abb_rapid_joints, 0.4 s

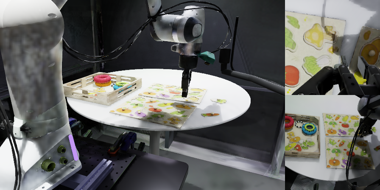R joints -33 35 13 -110 -12 141 -109, 583 -200 49, -2 2 -100, -99 -15 2, 26. Camera -346 -408 371, 86 38 -33, 40 -92 0
MoveAbsJ [-32.7,35.4,13.5,-110.1,-11.7,141.4,-109.1], vmax, fine, tool0;
g_MoveTo 26.3;

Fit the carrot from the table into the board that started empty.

MoveAbsJ [-37.2,31.8,12.4,-114.5,-10.2,143.0,-111.2], vmax, fine, tool0;
g_MoveTo 25.9;
